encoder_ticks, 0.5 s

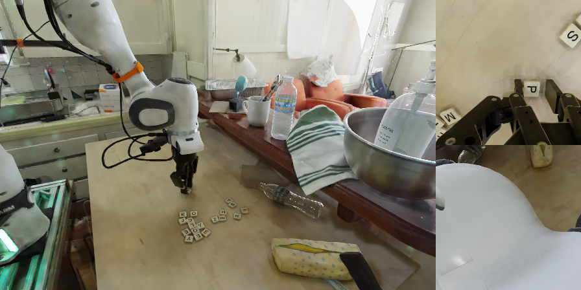R joints 8 12 -12 -145 6 157 37, 460 -33 17, 0 0 -100, 73 69 0, 32. Camera 300 -608 472, 38 81 -45, 91 -42 1
2140,2179,1917,401,2121,3829,2465,32

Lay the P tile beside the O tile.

2140,2189,1917,408,2122,3831,2460,32
